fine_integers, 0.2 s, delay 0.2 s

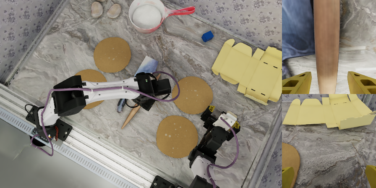R 375 -332 68, 89 -14 -44, -13 -99 5, 93. L 275 -3 29, -2 2 -100, -10 -100 -1, 46. Camera 104 -94 1062, 18 10 -98, 48 -88 0
37542,-33193,6848,25674,-1274,15957,9300,27466,-320,2928,-31226,1539,346,4590

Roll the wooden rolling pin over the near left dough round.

37550,-33194,6862,25669,-1274,15963,9300,27960,-148,1788,-31275,1806,59,4594
